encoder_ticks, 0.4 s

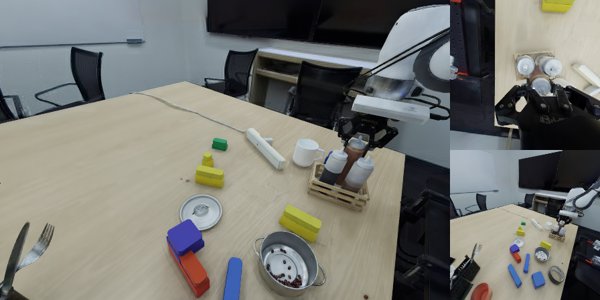R joints -12 3 5 -153 0 156 71, 412 -47 159, -2 2 -100, 98 19 -1, 49. Camera 392 569 469, 54 -62 -57, -73 -68 5
1914,2086,2101,308,2044,3824,2856,49

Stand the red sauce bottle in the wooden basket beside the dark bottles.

1923,2143,2089,303,2002,3895,2896,10
